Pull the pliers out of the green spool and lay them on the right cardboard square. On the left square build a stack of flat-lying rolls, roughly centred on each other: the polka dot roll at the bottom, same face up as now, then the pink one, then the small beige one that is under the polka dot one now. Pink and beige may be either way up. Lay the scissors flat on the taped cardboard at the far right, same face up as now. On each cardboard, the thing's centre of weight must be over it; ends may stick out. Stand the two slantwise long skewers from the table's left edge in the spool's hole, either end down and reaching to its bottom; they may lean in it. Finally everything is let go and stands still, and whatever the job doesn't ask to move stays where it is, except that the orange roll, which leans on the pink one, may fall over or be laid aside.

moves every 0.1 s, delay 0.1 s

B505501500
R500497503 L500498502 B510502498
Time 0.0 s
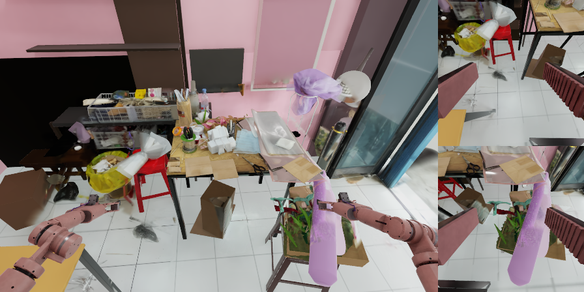C539 R611682384498567574600500504081e616628258 L386683382499566575600499503082e384627255 E500539

R500497503 L500498503 B515502497
R500498501 L500499502 B518503496
R500498501 B519504496
R500498502 B519504496
R500498501 B519504496
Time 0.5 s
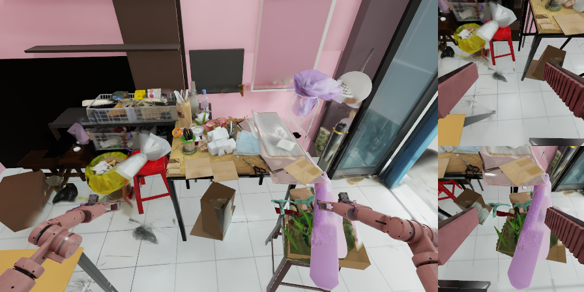C539 R612680381499568574600500502081e615625254 L386680382500566575600499501082e382625254 E500539

B520504496
B520504496
B520504496
B520504496
B520504496
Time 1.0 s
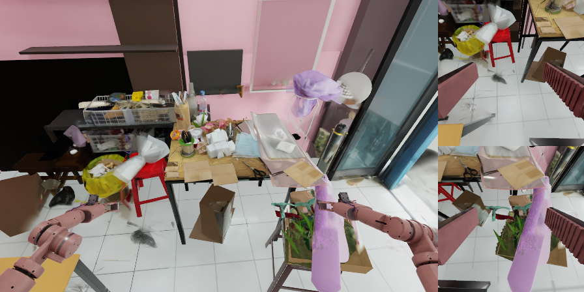C539 R611681384498567574600500503081e616627257 L386681383499566575600499502082e383626255 E500539

B519504495
B519504495
B519504495
B519504496
B520504496
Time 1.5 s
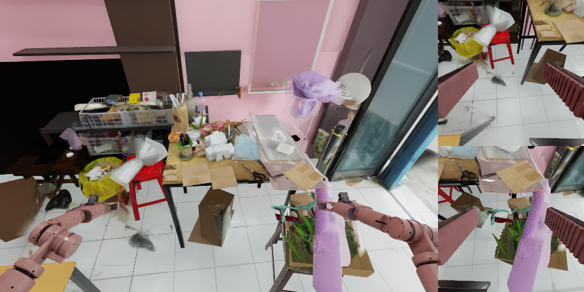C539 R613681383498567574600500504081e618627256 L388681382499566575600499502082e385626253 E500539

B520504496
B520504496
B520504496
B520504496
B519504495
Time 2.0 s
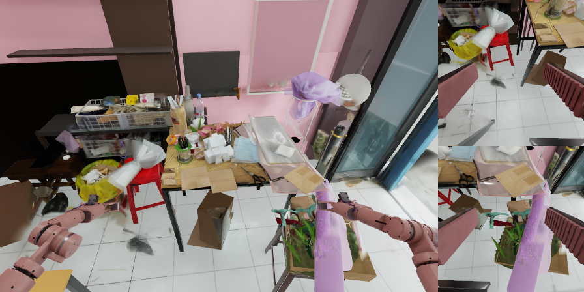C539 R611680386498567574600500503081e616625258 L386680385499566575600499502082e383624256 E500539

B519504495
B519504495
B519504496
B520504496
B520504496
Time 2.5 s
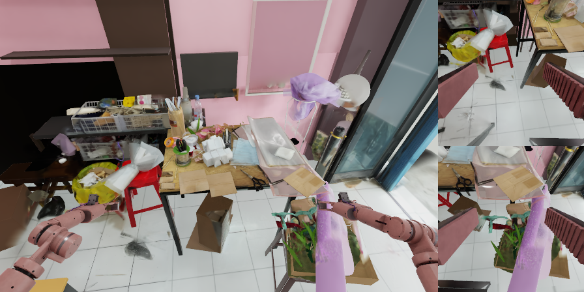C539 R609683385498567574600500503081e613628258 L383683383499566575600499502082e381627255 E500539

B520504496
B520504496
B520504495
B519504495
B519504495
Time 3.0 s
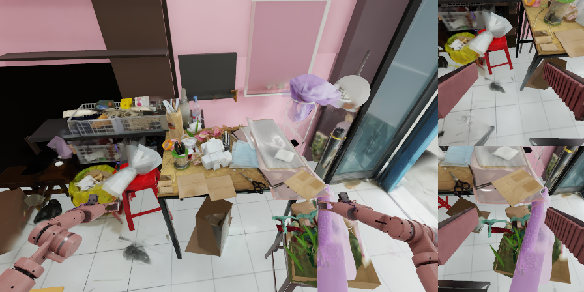C539 R608683384499567574600500502081e612628257 L383683386500566575600499501082e379628257 E500539

B519504496
B519504496
B520504496
B520504496
B520504496
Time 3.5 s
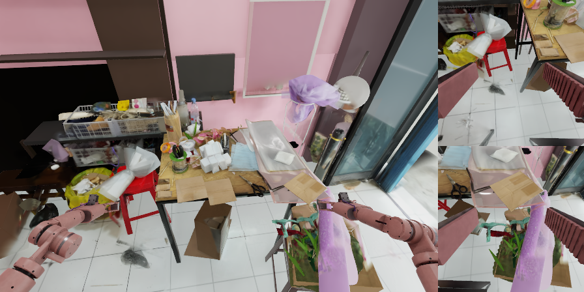C538 R606679384499567574600500502081e609625256 L380680385500566575600499501082e376624257 E500539

B520504496
B520504495
B519504495
B519504495
B519504496
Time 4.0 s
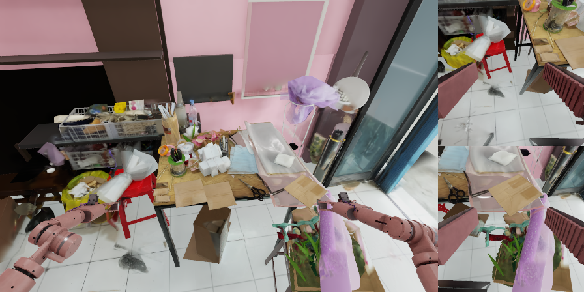C539 R612682386497567574600500504081e618627259 L387682383498566575600499503082e385626255 E500539

B519504496
B520504496
B520504496
B520504496
B520505495
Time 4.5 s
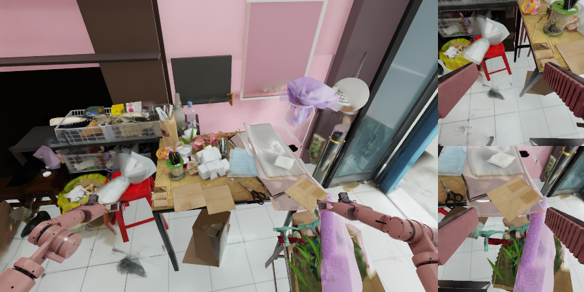C539 R613681385498567574600500503081e617627257 L388682385499566575600499502082e385626257 E500539

B519505495
B519505496
B519504496
B519504496
B520504496
